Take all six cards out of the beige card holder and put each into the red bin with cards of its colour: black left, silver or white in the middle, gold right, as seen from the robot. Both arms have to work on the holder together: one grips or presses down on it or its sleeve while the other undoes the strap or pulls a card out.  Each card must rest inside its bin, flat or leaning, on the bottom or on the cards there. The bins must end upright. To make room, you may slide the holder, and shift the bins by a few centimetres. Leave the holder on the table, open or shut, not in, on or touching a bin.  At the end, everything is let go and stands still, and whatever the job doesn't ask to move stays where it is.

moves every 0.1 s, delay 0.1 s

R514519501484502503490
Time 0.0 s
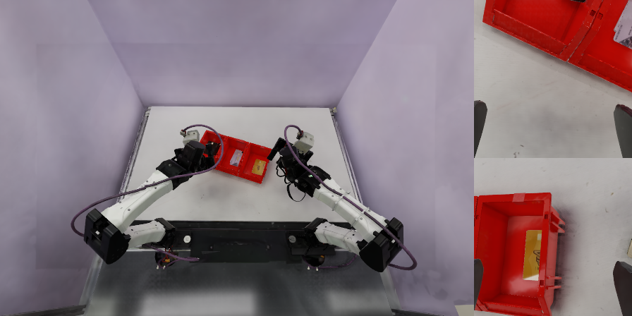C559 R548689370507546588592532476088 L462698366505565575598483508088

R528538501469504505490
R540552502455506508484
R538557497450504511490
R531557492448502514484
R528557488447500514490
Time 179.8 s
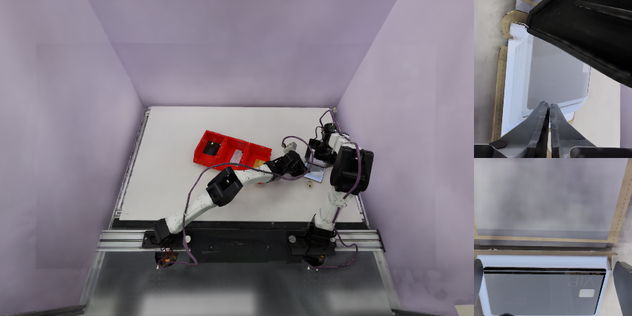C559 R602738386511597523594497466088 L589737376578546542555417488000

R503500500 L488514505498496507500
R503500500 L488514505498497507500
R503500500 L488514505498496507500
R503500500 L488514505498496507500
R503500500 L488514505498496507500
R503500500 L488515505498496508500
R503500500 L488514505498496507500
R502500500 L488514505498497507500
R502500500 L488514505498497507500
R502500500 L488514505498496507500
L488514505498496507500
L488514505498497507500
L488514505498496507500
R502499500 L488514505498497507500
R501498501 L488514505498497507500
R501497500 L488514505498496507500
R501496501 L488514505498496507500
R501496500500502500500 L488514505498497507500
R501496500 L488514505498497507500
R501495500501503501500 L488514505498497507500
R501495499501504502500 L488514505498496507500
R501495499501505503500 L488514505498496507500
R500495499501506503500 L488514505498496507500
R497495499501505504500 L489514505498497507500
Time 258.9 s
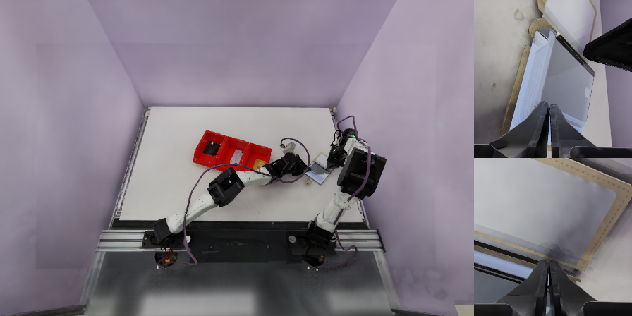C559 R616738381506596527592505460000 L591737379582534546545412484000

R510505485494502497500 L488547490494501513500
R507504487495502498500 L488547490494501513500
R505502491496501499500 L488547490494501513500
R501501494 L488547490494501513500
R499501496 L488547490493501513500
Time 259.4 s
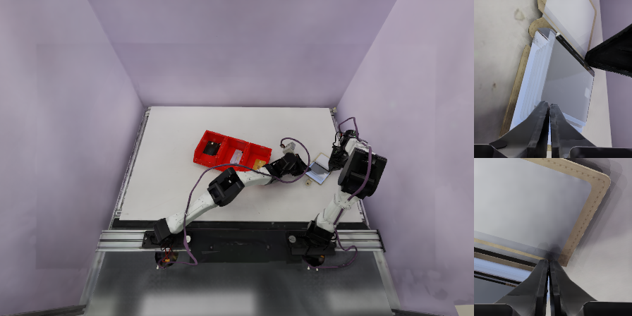C559 R618739378509597522591501458000 L591737379582534546545412484000

L488547490494501513500
L488547490494501513500
L488547490494501513500
R500495498 L488546490494501513500
R502489496 L488547490494501513500
R502487492 L488547490494501513500
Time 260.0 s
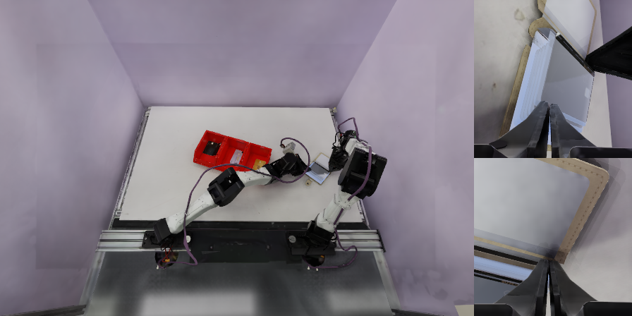C559 R618740377509597521591500459000 L591737379582534546545412484000

R500484489501501500500 L488547490494501513500
R497485485502503500500 L488546490494501513500
R492485479502504500500 L488547490494501513500
R490489475501504500500 L488547490494501513500
R490492478501505500500 L488546490494501513500
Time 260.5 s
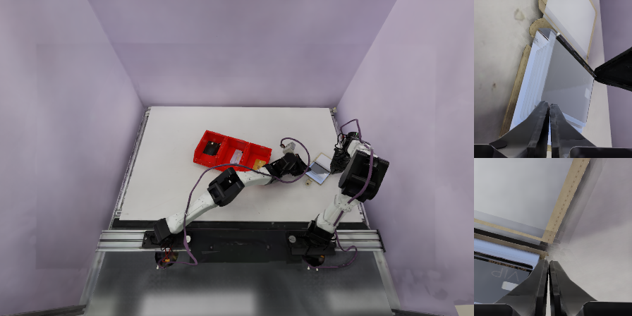C559 R618738372509598519590500457000 L591737379582534546545412484000

R495497489503505499500 L488546490494501513500
R498501495503504499500 L488547490494501513500
R501504501504504499500 L488547490494501513500
R503505505505503498500 L488547490494501513500
R502503508505503498500 L488547490494501513500
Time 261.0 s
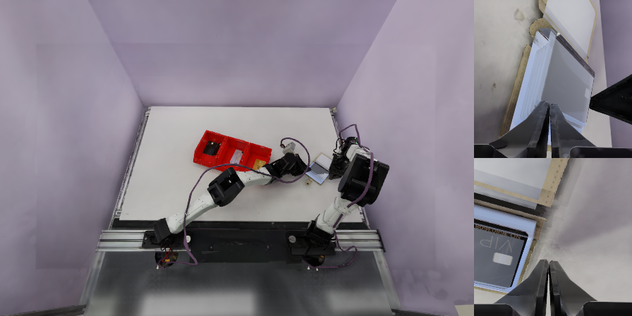C559 R616739367508598517590500456000 L591737379582534546545412484000

R500501509505503498500 L488547490494501513500
R499500511504503498500 L488547490494501513500
R499500511504503499500 L488547490493501513500
R498500511504502499500 L488546490494501513500
R497500513504501499500 L488547490494501513500
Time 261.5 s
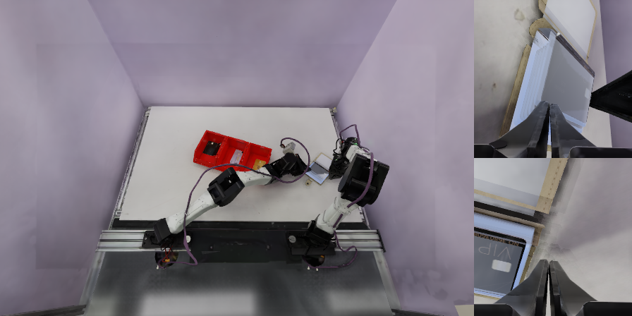C559 R616740367509598518589500455000 L591737379582534546545412484000

R496500514504501499500 L488547490494501513500
R495500515504501499500 L488547490494501513500
R496499516504501499500 L488547490493501513500
R496498517504501498500 L488547490494501513500
R498497517504501498500 L488547490494501513500
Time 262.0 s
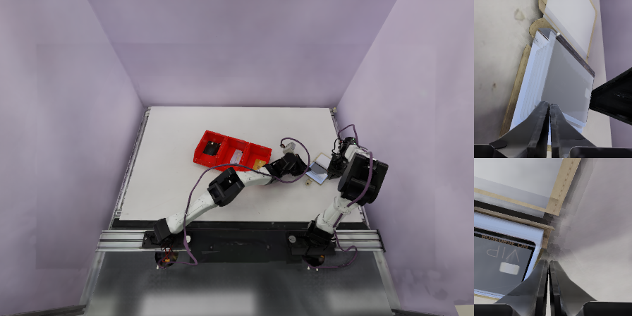C559 R615740368508598517589500455000 L591737379582534546545412484000

R499496516505501498500 L488547490493501513500
R499495515505502499500 L488547490494501513500
R499495515505501499500 L488547490494501513500
R499496515505501499500 L488547490494501513500
R499496515505501499500 L488547490494501513500
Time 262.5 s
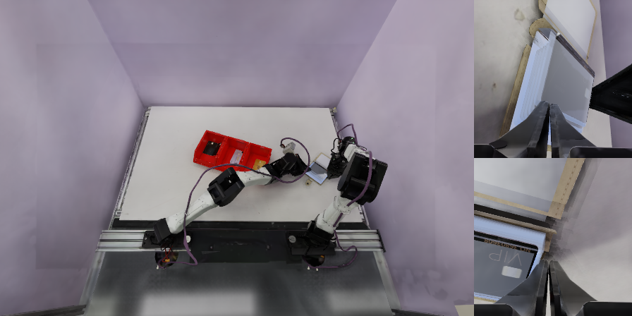C559 R615741368509598516589499455000 L591737379582534546545412484000

R498496515505500500500 L488547490494501513500
R499497514504500500500 L488546490494501513500
R499498514504499501500 L488546490493501513500
R498499514504498501500 L488547490493501513500
R497499514504497502500 L488547490494501513500
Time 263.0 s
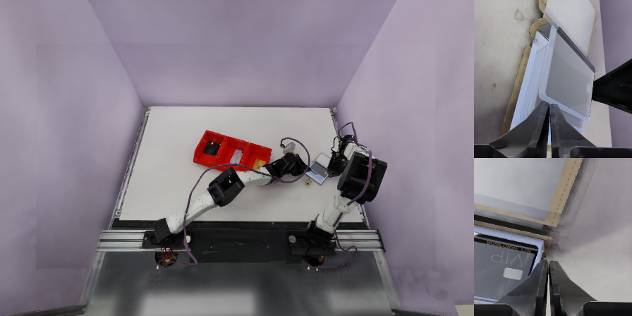C559 R616740370512598517589497454000 L591737379582534546545412484000

R496499514504497502500 L488546490494501513500
R495499513504497502500 L488546490494501513500
R494499511504497502500 L488547490493501513500
R493499510504497502500 L488547490493501513500
R493499510504497502500 L488547490494501513500
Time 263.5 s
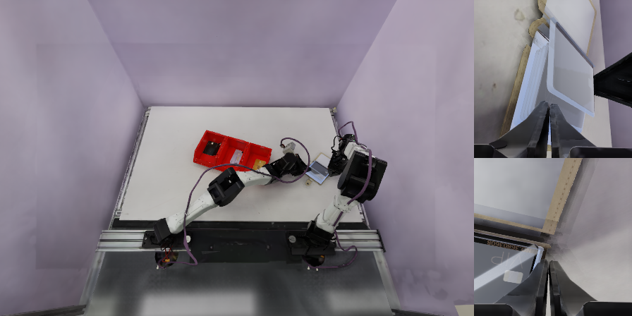C559 R617740371513598517589497454000 L591737379582534546545412484000

R493499510504497503500 L488546490494501513500
R494499510504497503500 L488547490494501513500
R494499509504497503500 L488547490493501513500
R494499509503497503500 L488547489493501513500
R494499507503498503500 L488547489493501513500
R495500505502499503500 L489546489494501513500
R495500503 L489546489493501513500
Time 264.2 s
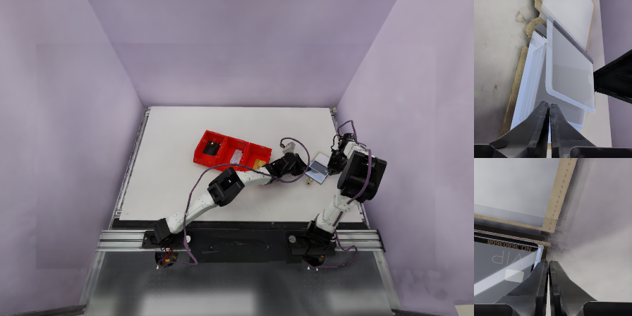C559 R617740373512597519590498456000 L591737379582534547545412484000

R496500501 L489546488493501513500
R496500500 L489546488493501513500
R496500499 L489546488493501513500
R497501499 L489546488493501513500
R497501499 L489546488493501513500
R497501501 L489546488493501513500
R497501502500499501500 L489546488494501513500
R498501504500498501500 L489546488493501513500
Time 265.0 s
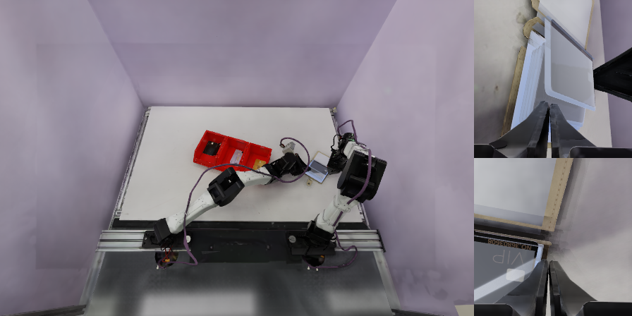C559 R616739374511597521590499456000 L590737379582534547545412484000

R498501504 L489546488493501513500
R499501505499497501500 L489546487493501513500
R499501505499497501500 L489546487493501513500
R500501504499497501500 L489546487493501513500
R500501502498497500500 L490546486493502513500
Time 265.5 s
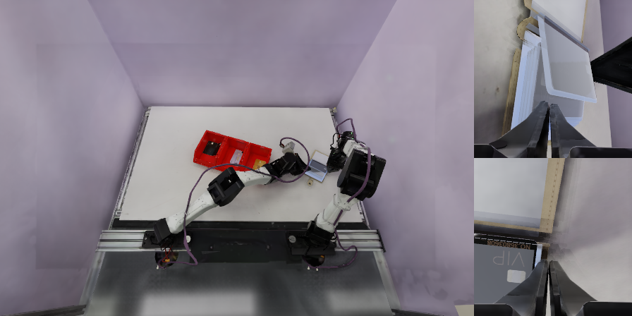C559 R616740377510597522591500459000 L590737380581534547546412484000

R500500501498497500500 L490546486493502513500
R500500501498498500500 L490546486493502513500
L490546486493502513500
R499501496 L490546486493502513500
R498502494497500501500 L490546486493502513500
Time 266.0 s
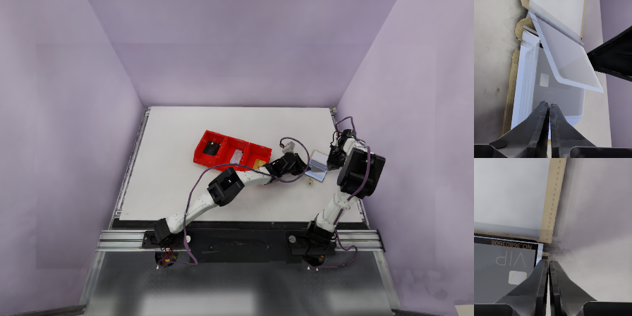C559 R617739380510597524592500462000 L590737380581534547546412484000

R498502493497500501500 L490546486493502513500
R498502493497500501500 L490546486493502513500
R498502493497501501500 L490546486493502513500
R498502493497501501500 L490546486493502513500
R498502493497501501500 L490546486493502513500
R498502493497501501500 L490546486493502513500
R498502493497501501500 L490546486493502513500
R498502494497501501500 L490546486493502513500
R498502494497501501500 L490546486493502513500
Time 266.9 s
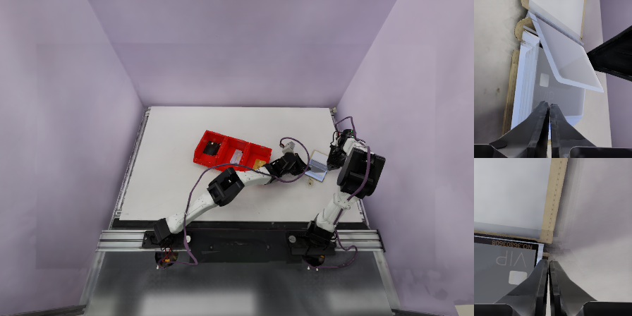C559 R617739380510597524593500462000 L590737380581534547546412484000

R498502494 L490546486493502513500
R498502495 L490546486493502513500
R498502495 L490546486493502513500
R499501496 L490546486493502513500
R499501497 L490546486493502513500
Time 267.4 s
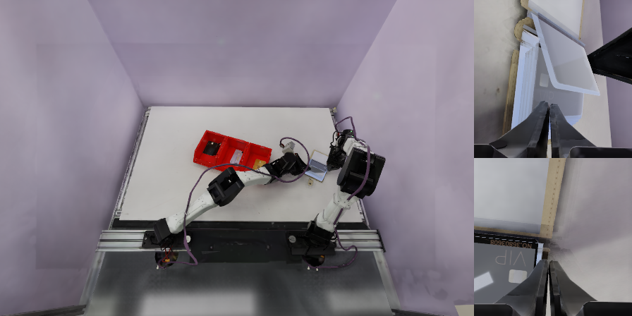C559 R616740379509597522592500462000 L590737380581534547545412484000

R500501498 L490546486493502513500
R500501498 L490546486493502513500
L490546486493502513500
L490546486493502513500
R499501497 L490546486493502513500
R498501496 L490546486493502513500
R497501495 L490546486493502513500
R496501494 L490546486493502513500
R495501493 L490546486493502513500
R494502492 L490546486493502513500
R493501492 L490546486493502513500
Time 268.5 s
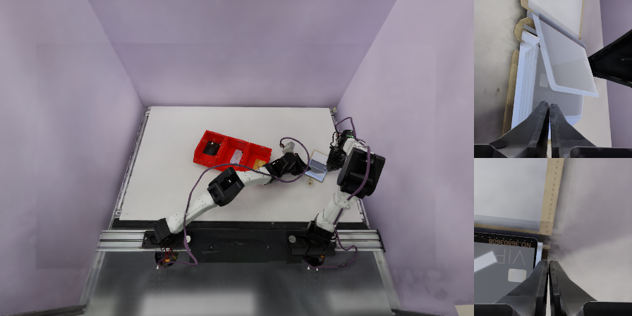C559 R616740378509597521592500461000 L590737380581534547545412484000

R493499493 L490546486493502513500
R494497496 L490546486493502513500
R495496498 L490546486493502513500
R496495500503498499500 L490546486493502513500
R496495500503498499500 L490546486493502513500
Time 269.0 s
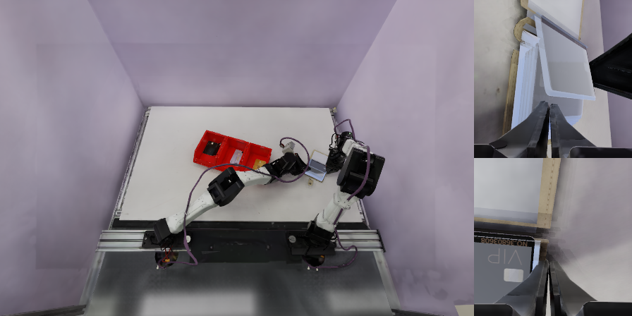C559 R615741376509598519592499460000 L590737380581534547545412484000

R496495500503498499500 L490546486493502513500
R496495501503498499500 L490546486493502513500
R496495501503498499500 L490546486493502513500
R496494501503498499500 L490546486493502513500
R496494501503498499500 L490546486493502513500
R496494501503498499500 L490546486493502513500
R496494501503498499500 L490546486493502513500
R496494501503498499500 L490546486493502513500
R496495500503498499500 L490546486493502513500
R497495498503498499500 L490546486493502513500
R497496497503498499500 L490546486493502513500
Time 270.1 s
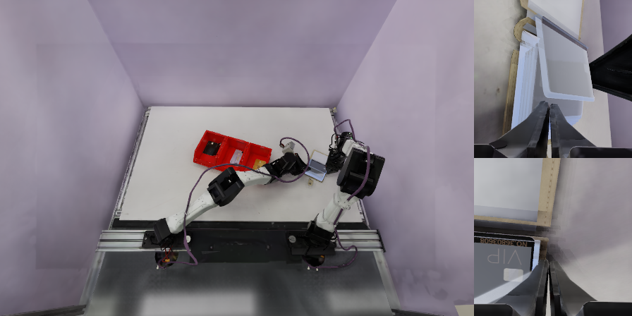C559 R615742375509598518592499460000 L590737380581534547545412484000

R497497496503498499500 L490546486493502513500
R498496497504498499500 L490546486493502513500
R498497497504498499500 L490546486493502513500
R498497495503498499500 L490546486493502513500
R498498494 L490546486493502513500
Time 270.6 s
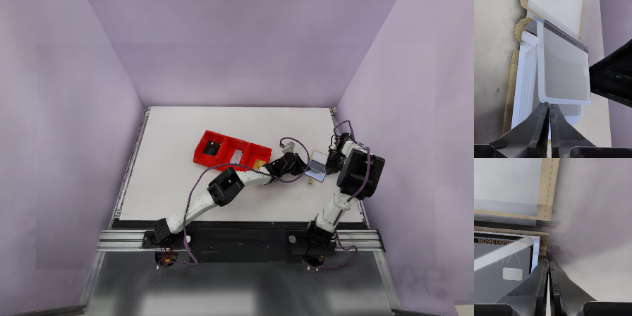C559 R615742375509598519592499460000 L590737380581534547545412484000

R498498494 L490546486493502513500
R498498494 L490546486493502513500
R501498493 L490546486493502513500
R504497491 L490546486493502513500
R507497490 L490546486493502513500
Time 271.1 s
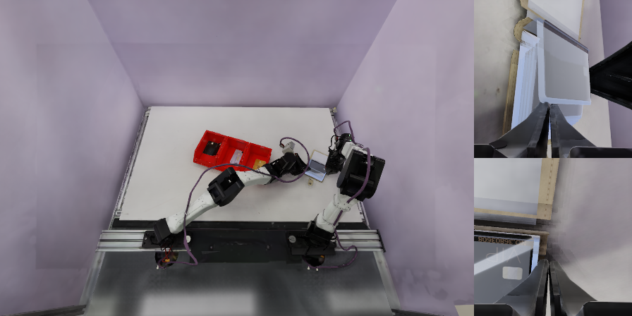C559 R615742374510597521592499461000 L590737380581534547545412484000

R509497489 L490546486493502513500
R512497489 L490546486493502513500
R515497487 L490546486493502513500
R515496489 L490546486493502513500
R515496489499500497500 L490546486493502513500
